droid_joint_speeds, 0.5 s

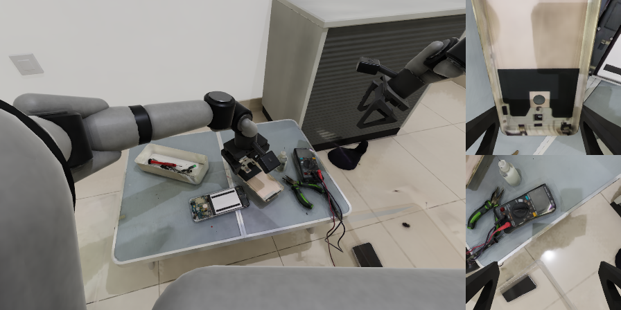R joints -34 60 -17 -106 9 42 -81, 551 -266 187, 11 47 -88, 92 -38 -9, 89. L joints -54 29 -66 -91 -30 0 -75, 503 32 45, 1 -2 -100, -62 79 -2, 71. Torso joints 80. Base. Camera 63 60 543, 69 1 -72, 1 -100 0

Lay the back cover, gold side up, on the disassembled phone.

[0.14, 0.08, 0.20, 0.03, 0.89, 0.11, -0.10, 0.01, -0.13, 0.52, 0.12, -0.58, 0.02, -0.59, 0.59, 0.28, 0.000, 0.000, 0.000, 0.000]
